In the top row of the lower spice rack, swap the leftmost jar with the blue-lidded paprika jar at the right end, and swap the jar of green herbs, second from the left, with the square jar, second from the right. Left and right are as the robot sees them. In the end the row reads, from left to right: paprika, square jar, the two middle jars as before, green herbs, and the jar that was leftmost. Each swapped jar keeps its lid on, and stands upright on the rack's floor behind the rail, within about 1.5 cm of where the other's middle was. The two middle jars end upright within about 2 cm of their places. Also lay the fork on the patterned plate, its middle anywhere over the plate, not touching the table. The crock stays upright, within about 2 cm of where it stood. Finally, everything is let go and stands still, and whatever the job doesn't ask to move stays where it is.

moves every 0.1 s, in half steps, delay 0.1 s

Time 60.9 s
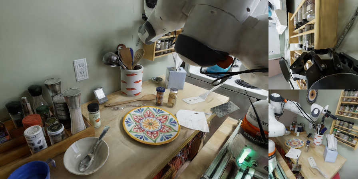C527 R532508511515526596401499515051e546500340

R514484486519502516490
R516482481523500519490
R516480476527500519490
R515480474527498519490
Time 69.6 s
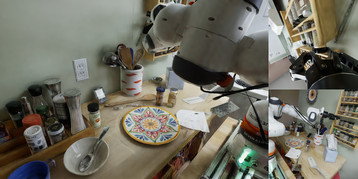C527 R537503504511506599404473512052e543508335

R497506514484496509490
R492508516480496504490
R486510519480498498490
R482512520479498491490
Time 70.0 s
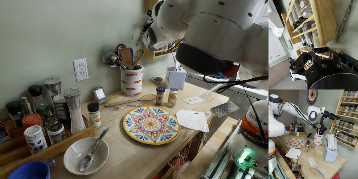C527 R538504505510512599405472513052e545502336

R480512519480500489490
R480512519482500488490
R480514519482500488490
R478520520482500488490
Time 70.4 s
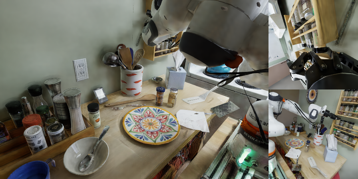C527 R537504507510519598403479514052e547498336

R478524520480500489490
R482524518484500493490
R483524518488502496490
R486524514491502499490
